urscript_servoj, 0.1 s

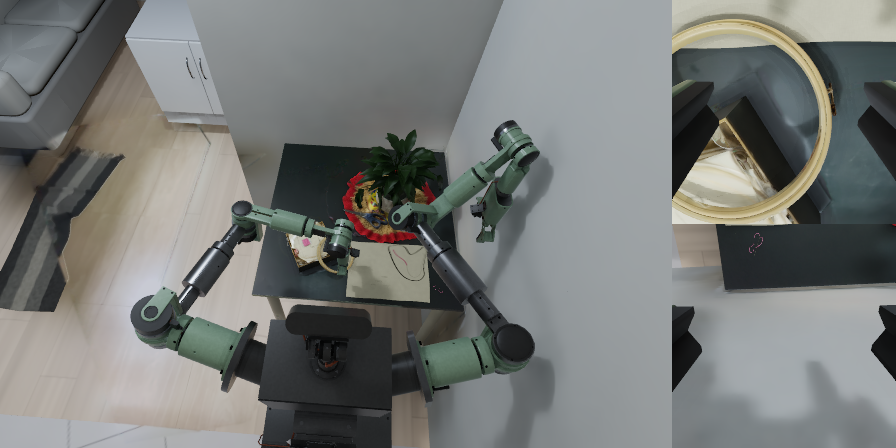R joints 0 107 -43 99 -93 -143 24, 403 -426 375, -1 0 -100, 100 -3 -1, 75. L joints 3 97 -8 -81 -76 88 -9, 394 -20 93, 12 -1 -99, -99 4 -12, 66. Camera -193 -21 1360, 51 3 -86, 7 -100 1
servoj([0.0026, 1.8758, -0.7533, 1.7286, -1.6315, -2.4885, 0.4244]) # right
rq_move(0) # right
servoj([0.0583, 1.6856, -0.1459, -1.4182, -1.3348, 1.5388, -0.1569]) # left
rq_move(32) # left

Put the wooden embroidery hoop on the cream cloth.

servoj([0.0566, 1.6860, -0.1447, -1.4178, -1.3404, 1.5442, -0.1417]) # left
rq_move(31) # left
